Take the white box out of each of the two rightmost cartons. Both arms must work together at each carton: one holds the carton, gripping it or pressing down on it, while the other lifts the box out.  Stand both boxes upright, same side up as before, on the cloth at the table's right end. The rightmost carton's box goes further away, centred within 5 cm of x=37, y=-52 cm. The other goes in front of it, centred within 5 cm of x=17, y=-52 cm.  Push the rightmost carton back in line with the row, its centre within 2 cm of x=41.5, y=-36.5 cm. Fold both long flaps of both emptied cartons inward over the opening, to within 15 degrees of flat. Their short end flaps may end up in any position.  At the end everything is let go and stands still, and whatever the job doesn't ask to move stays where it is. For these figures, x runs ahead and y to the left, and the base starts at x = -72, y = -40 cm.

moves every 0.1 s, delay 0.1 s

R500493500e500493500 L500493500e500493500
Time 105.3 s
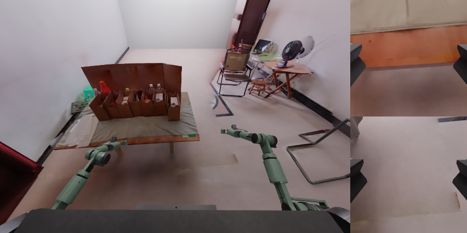C543 R607689406498567574600503500076e615645267 L392704390502568573600498499077e388647251 E500543

R500484501e501486501 L501487499e501486498
R500480501e501482501 L501483498e501483498
R500481501e500482501 L501483499e501483499
R500482501e500482501 L501483499e501482499
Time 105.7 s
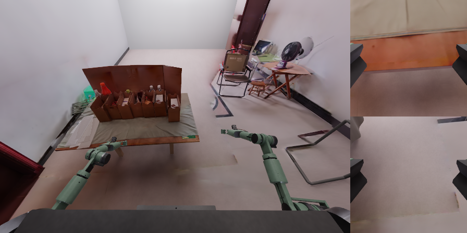C543 R602686409498567574600503500076e609643270 L387701394502568573600498499077e382645255 E500543

R499481501e500482501 L501482499e501482499
R500481500e500482500 L501482499e501482499
R500482500e500482500 L500482499e501482499
R500482500e500482500 L500482500e500482500
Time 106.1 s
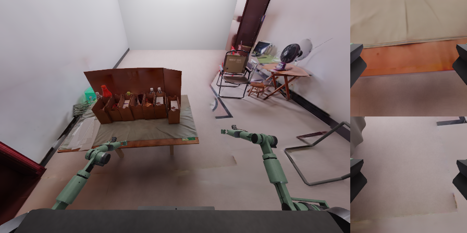C543 R605684409498567574600503500076e611640269 L390698394502568573600498499077e384642254 E500543

R500481500e501482501 L500483500e500482500
R500481501e501482501 L500483500e500483500
R500482501e500482501 L501482500e500483500
R500482501e500482500 L501482500e500482500
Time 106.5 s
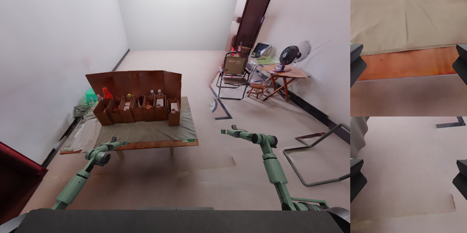C543 R605687410497567574600503501076e612643270 L390701393501568573600498500077e386645253 E500543

R500481501e500482500 L500482500e500482500
R499486500e500487500 L500487500e500487499
R499494500e500494500 L500495499e500495499
Re500497500 Le501498499
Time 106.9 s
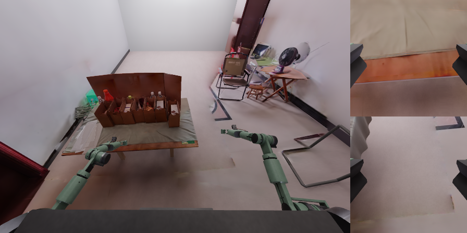C542 R607685411498567574600503500076e613642271 L392700397503568573600498498077e387644257 E500543

Re500497500 Le501498500
Re500498500 Le500498500
Re500498500 Le500498500
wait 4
R496497496 L505498497500501501473
R492494491498500500500 L510497494500503501473
R484489483496499500500 L521495488500506502479
R477486476495499499500 L529494483500507503500
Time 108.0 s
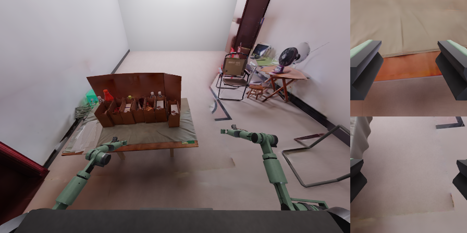C542 R604683407498569572600503500076e610643270 L397698394505568573600500494044e386644254 E500543

R468481468494498499500 L540493477500510504505e492497482
R463478461493498499500 L548491471500512505500e489496481
R460476459492499499500 L550490468500513506500
R459476458492498499500 L552490468500514505500
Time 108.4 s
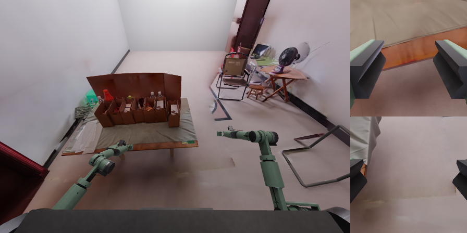C542 R588674391498577564600501502076e601643269 L416694383512568572597508477047e385644248 E500543

R458475458492498500500 L554490469500514505500
R459475458492498500500 L552490469501513506500e496497491
R458474458492498499500e484495514 L553489468501513505500e492497496
R459475459492498499500e486494520 L551490468500514506500
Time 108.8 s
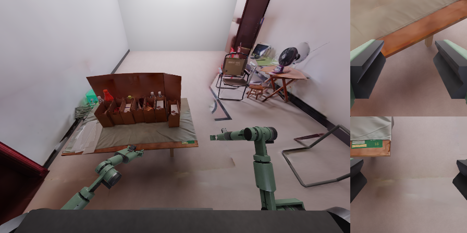C542 R569664372496584553600502504076e590642271 L440690369522569569589515457047e387643243 E500543

R460475461493497499500 L551490469500513506500
R460475461492498499500 L552489469500513505500
R465479466493499499500e483490524 L553489469500514505500e501500512
R472482473495499500500e494491524 L553489469501514506500e500501518
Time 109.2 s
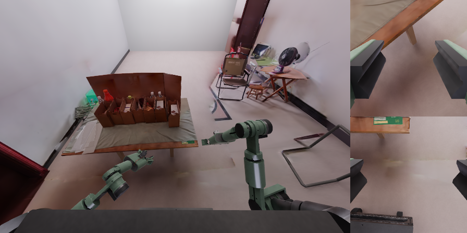C542 R553654356496590543600501506076e581639278 L463686354530571563577522440047e390643243 E500543

R483487483497498499500 L551488470501514506500
R489491489 L552488470500513505500
R495496495e507497512 L553488470500513505500
R499499499e515498515 L553488470501513506500e517501529
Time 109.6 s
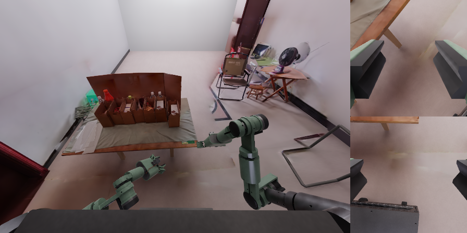C542 R547650350496591541600501507076e580637284 L485681341536574558560529426047e396644249 E500543

L553488470501513506500e517500536
L552488472501514506500
L553488471501514505500
Re511498512 L553488470501514505500e533494530
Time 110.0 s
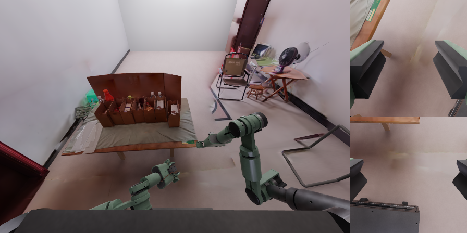C542 R548650351497591541600500507076e583636287 L508677327540576551541535416047e408643260 E500543

Re514497514 L552487470500513505500e534491537
L551486473501513505500
L543489477501511504500
L535491480500509503500e527487527
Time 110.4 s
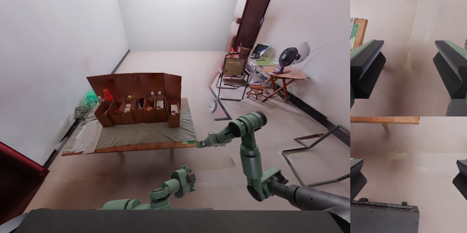C542 R548650351497591541600500508076e585636290 L526673316543579544524537410047e420640270 E500543

Re512497512 L524493487500506502500e517487534
Re512497513 L514495494501504502500
L506498497
Le501497508
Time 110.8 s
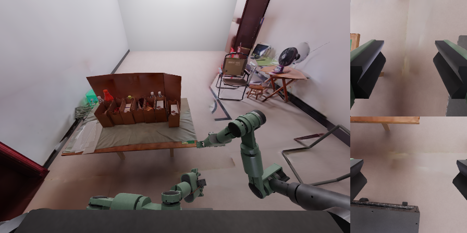C542 R548650351496591541600501508076e588636292 L535671311544580541515538409047e428636278 E500543

Le500498507
hold
hold
E471572
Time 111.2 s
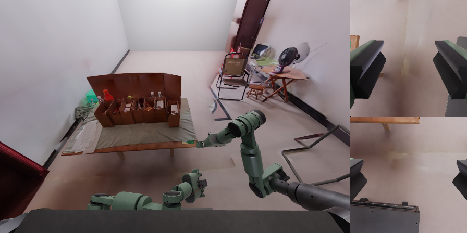C542 R548650351496591541600501508076e588635292 L536671310544580540515538409047e429636279 E499545

E471572
E490526
hold
hold
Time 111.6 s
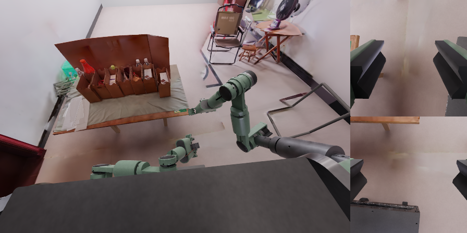C557 R535648352492591540598501518076e581633298 L528669310540580545524538411047e424633269 E494557

B505502500
B509504501
B514505500
B517507500
B518507500
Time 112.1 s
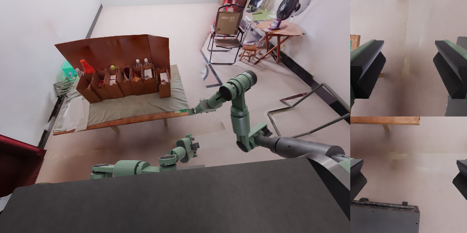C557 R534646354492591540598501518076e581631301 L527666313539580545525538411047e423631271 E494557

B518507500
B518507500
B518507500
B519508500
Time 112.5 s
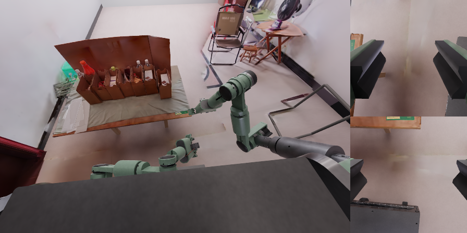C557 R534646353492591540598501518076e580631300 L526667312539580545525538411047e423631270 E494557

B519508500
B519508500
B519508500
B518508500
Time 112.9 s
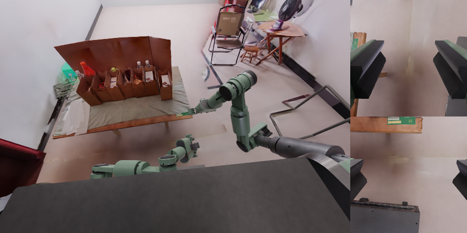C556 R532649357492591540598501517076e578634303 L524669316540580544524538411047e421634275 E494557

B518507500
B518507500
B518507500
B519508500
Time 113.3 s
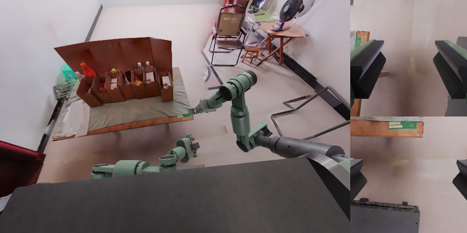C557 R535648352492591540598501518076e582633299 L528669311539580545525538411047e425634269 E494557

B519508500
B519508500
B518508500
B518507500
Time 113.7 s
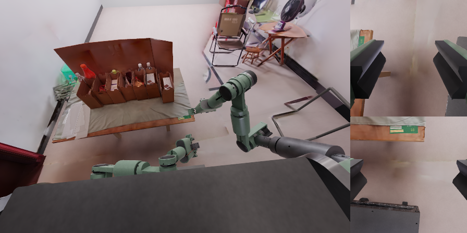C557 R535648353492591540598501518076e581633300 L527669312539580545525538411047e424633269 E494557

B518507500
B518507500
B519507500
B519508500
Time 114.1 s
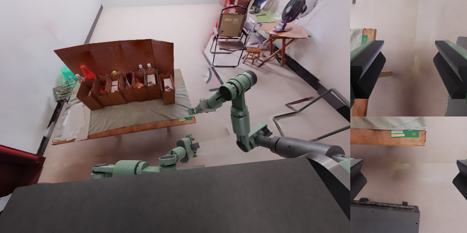C557 R535649353492591540598501518076e581634300 L527670312540580545524538411047e424634270 E494557

B519508500
B518508500
B518508500
B518507500
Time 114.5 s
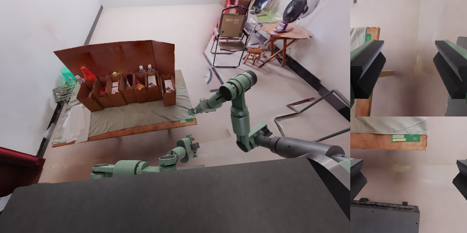C557 R536647353492591540598501519076e583632300 L529667311539580545526538411047e426632268 E494557

B518507500
B519507500
B519508500
B519508500
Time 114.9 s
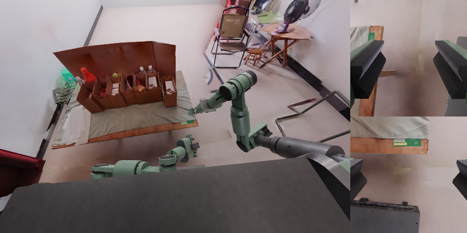C557 R530650348493591540599501517076e576635294 L522671307540580544524538410047e418635266 E494557

B519508500
B518508500
B518507500
B518507500
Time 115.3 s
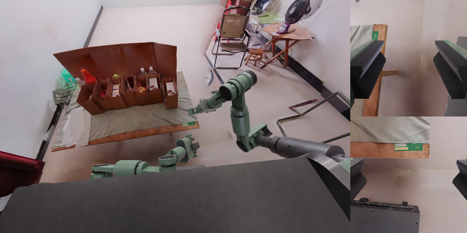C557 R538648353492591540598501518076e584634299 L530669311539580545525538411047e427634269 E494557

B518507500
B519508500
B519508500
B519508500
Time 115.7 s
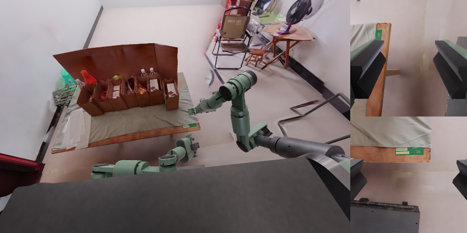C557 R535647354492591540598501518076e582632301 L528668313539580545525538411047e425632271 E494557

B519508500
B518507500
B518507500
B518507500
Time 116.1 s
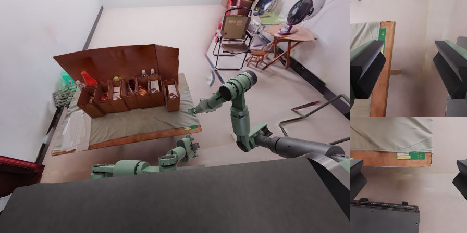C558 R535651353492591540598501518076e582636299 L528671311539580545525538411047e425636269 E494557

B518508500
B518508500
B519508499
B519507500
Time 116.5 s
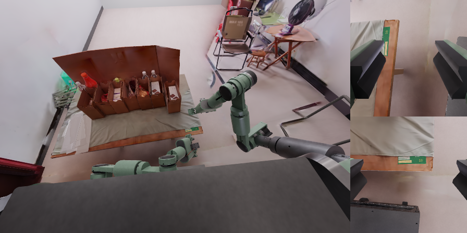C557 R535646352492591540599501517076e581632298 L527667311540580544524538411047e423632270 E494557

B519507500
B518507500
B518508500
B518508500
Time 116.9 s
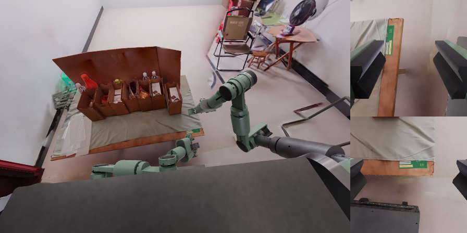C557 R533647351492591540598501518076e580632298 L526668310539580545525538411047e423633268 E494557

B518508500
B519508500
B519507500
B519507500
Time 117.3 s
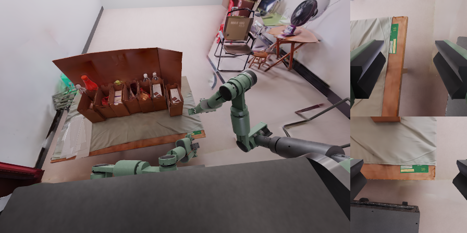C558 R534645354492591540598501518076e581631301 L527666313539580545525538411047e424631271 E494557

B518507500
B518508500
B518508500
B518508500
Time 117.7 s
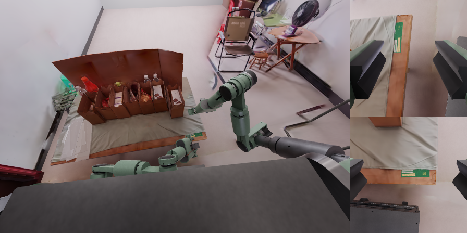C557 R533647351492591540598501518076e580632298 L526667310539580545525538411047e422632268 E494557

B519508500
B519507499
B519507500
B519507500
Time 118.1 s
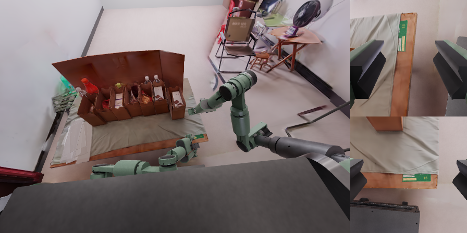C557 R537648355491591540598501520076e585634302 L530669313539580545526538411047e428634269 E494557

B518508500
B518508500
B518508500
B518507500
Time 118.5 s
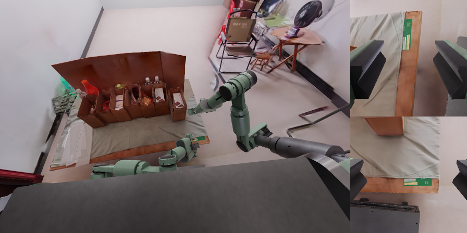C558 R535647352492591540598501518076e581632298 L527667311539580545525538411047e424632269 E494557

B519507500
B519507500
B519508500
B518508499
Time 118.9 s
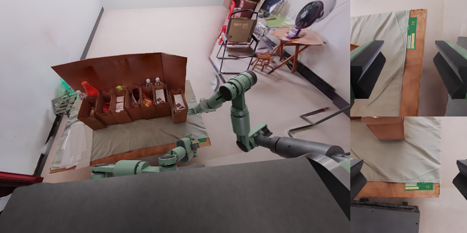C557 R527647354492591540598501518076e573632301 L519668313539580545525538411047e416632271 E494557

B518508500
B518508500
B518507500
B519507500
